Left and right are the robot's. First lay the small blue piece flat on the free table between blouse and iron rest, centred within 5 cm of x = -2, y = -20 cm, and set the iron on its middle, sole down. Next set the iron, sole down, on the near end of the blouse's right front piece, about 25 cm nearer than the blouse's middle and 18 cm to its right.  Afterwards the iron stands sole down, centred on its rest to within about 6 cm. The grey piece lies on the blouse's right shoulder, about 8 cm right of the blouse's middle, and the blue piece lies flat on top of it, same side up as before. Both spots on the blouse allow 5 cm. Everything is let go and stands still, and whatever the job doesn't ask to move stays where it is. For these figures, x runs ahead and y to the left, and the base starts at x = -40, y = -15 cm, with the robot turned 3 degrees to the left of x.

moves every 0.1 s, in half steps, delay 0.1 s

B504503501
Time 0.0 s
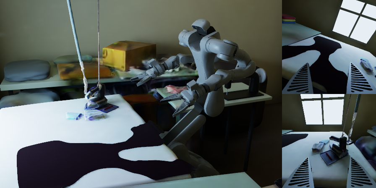C520 R488663754413536466464501593118e646623794 L536663633413535465453469583119e682624709 E500542

B508506501
B512509500
B516511500
B517512500
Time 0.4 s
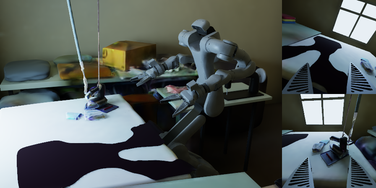C520 R487663752413536466464501593118e646623793 L536663631413535465453469583119e681624708 E500542

B518513500
B518513500
B518513500
B518513500
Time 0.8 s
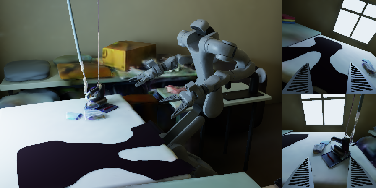C520 R484663748413536466464500593118e643623789 L533663627413535465453469583119e679624704 E500542

B518513500
B518513500
B518514500
B518514500
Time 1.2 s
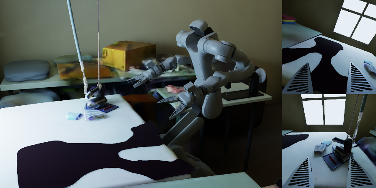C520 R482663744413536466464500593118e640623784 L531663623413535465453469583119e676624700 E500542

B518514500
B518513500
B518513500
B518513500
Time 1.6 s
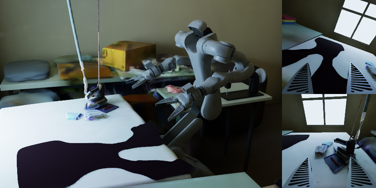C520 R479663740413536466464500593118e638623780 L528663619413535465453469583119e673624696 E500542

B518513500
B518513500
B518513500
B518513500
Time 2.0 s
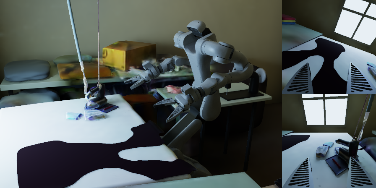C520 R477663736413536466464501593118e635623776 L525663614413535465453469583119e671624691 E500542

B518514500
B519514500
B519514500
B519513500
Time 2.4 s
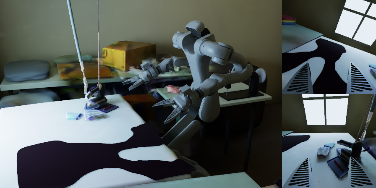C520 R474663731413536466464501593118e633623771 L523663610413535465453469583119e668624687 E500542

B518513500
B518513500
B518513500
B518513500
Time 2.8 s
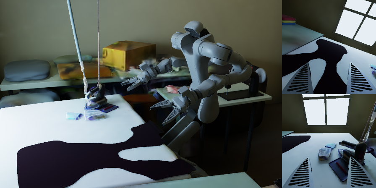C520 R471663727413536466464501593118e630623767 L520663606413535465453469583119e666624683 E500542

B518513500
B518513500
B518513500
B518514500
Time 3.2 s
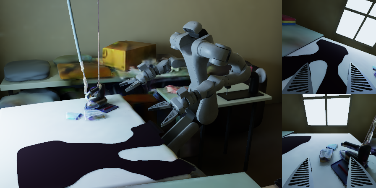C520 R469663723413536466464501593118e627623763 L517663602413535465453469583119e663624678 E500542

B518514500
B518514500
B518513500
B514510500
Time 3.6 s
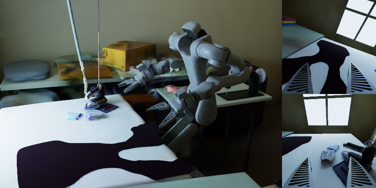C520 R466663718413536466464501593118e625623759 L515663597413535465453469583119e661624674 E500542

B510507500
B506505500
hold
hold
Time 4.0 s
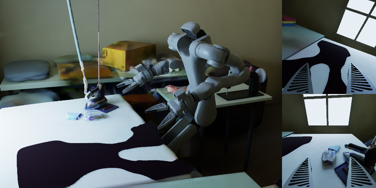C520 R465663716413536466464501593118e623624756 L513663595413535465453469583119e659624672 E500542

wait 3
R481500494502496494494
R463500489506490492494
R448490479506486490500
R441488476507484488500
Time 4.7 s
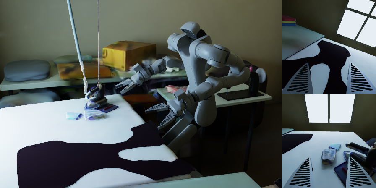C520 R461665715417542464460500592113e614635756 L513663594413535465453469583119e659624671 E500542

R443482475506486492500
R446480478505486493500
R457484483505488493500e350562518
R462488487506492496500
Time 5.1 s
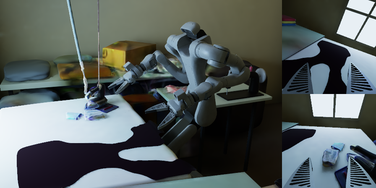C520 R452664712425551458451500587113e583658759 L513663594413535465453469583119e659624671 E500542

R466492493506492496500
R467498495507492492500
R458500498511490489500e356456625
R445500497512486486500e338444615
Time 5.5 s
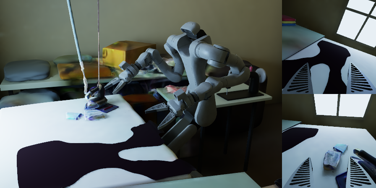C520 R447664708429554454446500584113e563658771 L513663594413535465453469583119e659624671 E500542

R424496497516484483500e309422601
R406494496518482482500e304404577
R429488504514490493500e379422552
R435486506510498496500
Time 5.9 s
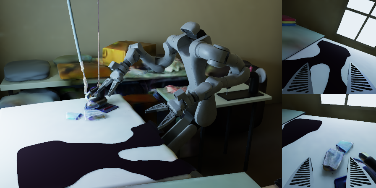C520 R436666706442566452437501578113e533646787 L513663594413535465453469583119e659624671 E500542

R443506487509498484500
R422500494508514486500e402398527
R416492498506528490500e416392526
R420500504509532489500
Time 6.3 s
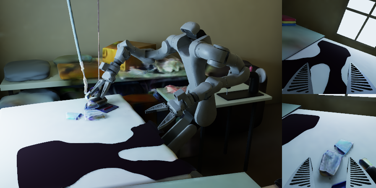C520 R426671702450575458440505580113e516632791 L513663594413535464453469583119e659623671 E500542

R417490502508532492500
R417478496504528495500
R430480486500526494500e435466463
R444490483500522494500e442438483
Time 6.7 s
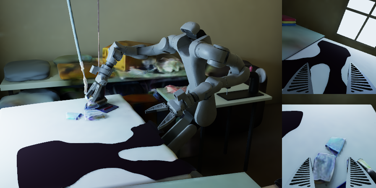C520 R415677702452584473458505591113e502623786 L513663594413535464453469583119e659623671 E500542

R434474497501524498500
R434472497501524498500
R436474493501522498500
R429470488500524496500
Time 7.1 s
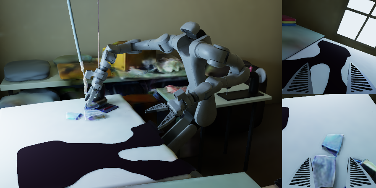C520 R409683702456588484473504596113e492612782 L513663594413535464453469583119e659623671 E500542

R433480485500528494500
R429480484502530494500
R429482479501528492500
R437494480500522494500
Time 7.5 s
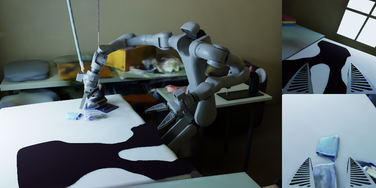C520 R400687702463593495493503600113e482601772 L513663594413535464453469583119e659623671 E500542

R452510485502516496500
R471522492502512494500e478482448
R482522497503508493500e483476456
R472496490500506500500
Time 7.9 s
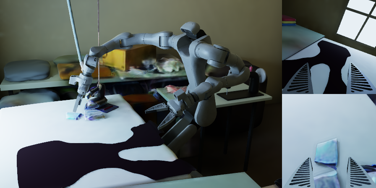C520 R392691701467595501505501600113e476598760 L513663594413535464453469583119e659623671 E500542

R480502490500504500500
R493512497500504496500
R496514498e493486480
R496512498501502498500e494482482
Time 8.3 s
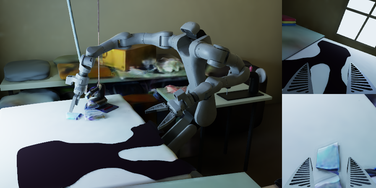C520 R388693701469595502509500600113e475597754 L513663594413535464453469583119e659623671 E500542

R486494492500504500500
R488498493
R494506498
R502508496
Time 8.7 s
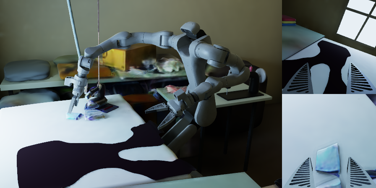C520 R386693700469595503511500599113e474596751 L513663594413535464453469583119e659623671 E500542

R503504499
R504502500
hold
hold
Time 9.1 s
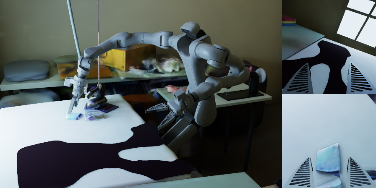C520 R386694700469595503511500599113e474596750 L513663594413535464453469583119e659623671 E500542

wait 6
R496518498
R493536497
R496544500
R499542502
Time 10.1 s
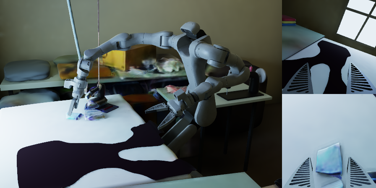C520 R386698699470595502511501599113e474598748 L513663594413535464453469583119e659623671 E500542

R498534504
R496526505
R496514505
R497506503
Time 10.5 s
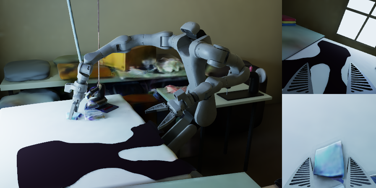C520 R386704699470595503511501599113e474601747 L513663594413535464453469583119e659623671 E500542

R495500502
R495500502
R494500504
R494500504
R497500503
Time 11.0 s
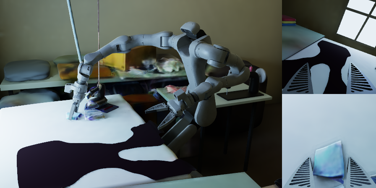C520 R386705699470595503511500599113e474601746 L513663594413535464453469583119e659623671 E500542

hold
hold
hold
R500500500500500500460
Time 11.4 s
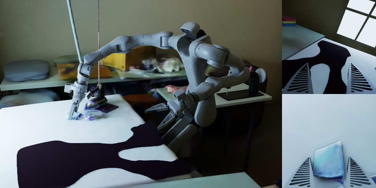C520 R386704700470595503511500599113e474601746 L513663594413535464453469583119e659623671 E500542

R500500500500500500460
R500500500500500500476
R503500499500500500488
R503500499501500498491
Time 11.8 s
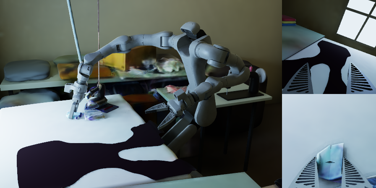C520 R385704700469595503511500599078e474601746 L513663594413535464453469583119e659623671 E500542

R503500499501498498492
R503502499500498500492
R505486498
R505468498
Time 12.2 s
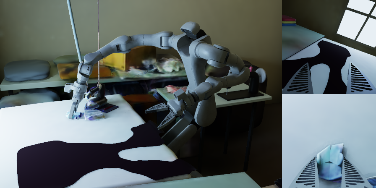C520 R385704700469595503510500599077e474601746 L513663594413535464453469583119e659623671 E500542

R501448498
R502434496499500497494
R502436496
R500440494
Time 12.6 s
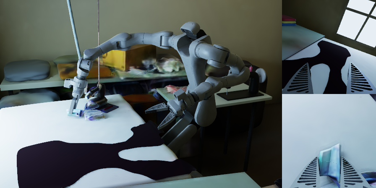C520 R386695700470595504510499599068e474597748 L513663594413535464453469583119e659623671 E500542

R500462494
R500482494
R502494494
R502496494
